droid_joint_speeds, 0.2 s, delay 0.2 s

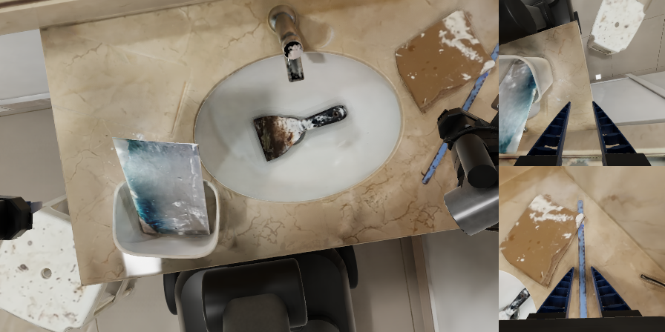R joints 5 -53 14 -109 -16 65 -21, 325 -435 12, 40 -30 -87, -59 -81 0, 31. L joints -49 95 -54 -120 -87 -69 62, 296 322 177, -1 -8 -100, 20 98 -8, 40. Camera 317 -42 831, -2 2 -100, -15 -99 -2

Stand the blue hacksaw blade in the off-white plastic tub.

[0.03, 0.03, 0.01, 0.00, 0.10, -0.04, 0.03, 1.00, 0.00, 0.00, 0.00, 0.00, 0.00, 0.00, 0.00, 0.60]
